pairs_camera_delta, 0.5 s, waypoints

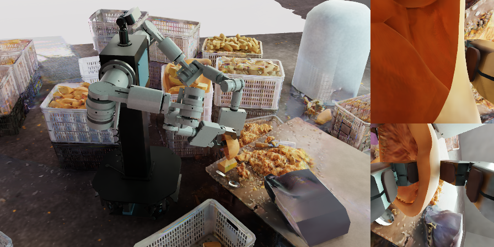R 275 93 1883, 80 16 58, 52 -66 -54, 20. L 247 163 2039, -14 86 49, 99 9 12, 5. Camera 1675, 0 -83 -56

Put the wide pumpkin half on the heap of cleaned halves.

R: position x=-4 y=-1 z=-3 rotation rx=-1.2 ry=-0.1 rz=-0.4 grip=+16 | L: position x=+2 y=-3 z=+8 rotation rx=+0.4 ry=-0.9 rz=-0.6 grip=-5
